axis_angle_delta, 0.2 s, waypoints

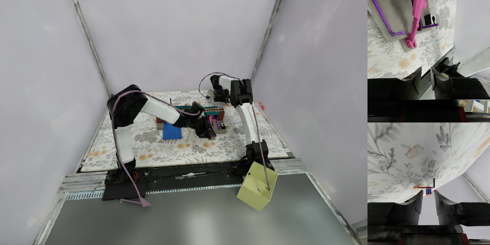R 553 -338 33, 31 -44 -84, 85 -26 45, 33. L 168 -126 88, 26 -73 -63, -20 -68 71, 28. Camera -381 67 707, 73 -6 -69, -8 -100 0

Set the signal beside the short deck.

right position: 0.1 0.1 -0.1; rotation: 0.24 -0.97 0.09 0.3; gripper: 3.3
left position: 0.0 0.0 0.0; gripper: 2.9
